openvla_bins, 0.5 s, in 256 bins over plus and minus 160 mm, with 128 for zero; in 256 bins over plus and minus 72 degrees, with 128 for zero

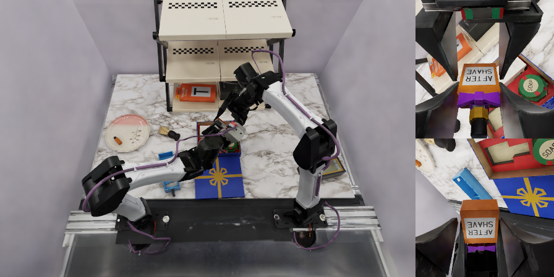R 59 -63 887, -51 39 77, 77 61 20, 54. L 45 -39 873, 39 -69 62, 76 62 21, 46. Camera 929, 0 -51 -86

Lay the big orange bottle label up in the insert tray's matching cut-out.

128 128 129 128 128 128 96 127 128 128 128 127 128 179
